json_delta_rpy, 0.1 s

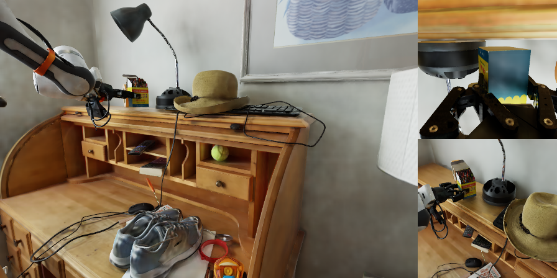R 774 177 478, 99 -5 -11, 5 100 3, 62. Camera 233 -665 473, 77 61 -19, 62 -78 1

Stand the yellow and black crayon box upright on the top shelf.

{"arm": {"position": {"x": -0.1, "y": -0.2, "z": -1.0}, "grip": 0.24}}
